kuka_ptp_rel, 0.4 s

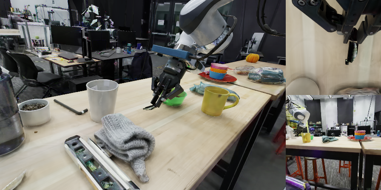R joints -2 -7 15 -132 44 122 69, 470 223 60, -5 58 -82, -99 -10 -2, 19. Camera 118 571 295, 71 -58 -39, -60 -80 8

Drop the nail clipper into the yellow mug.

PTP_REL {A1 0.17, A2 0.18, A3 -0.23, A4 0.10, A5 -0.22, A6 -0.12, A7 -0.32}
GRIP(0.1)
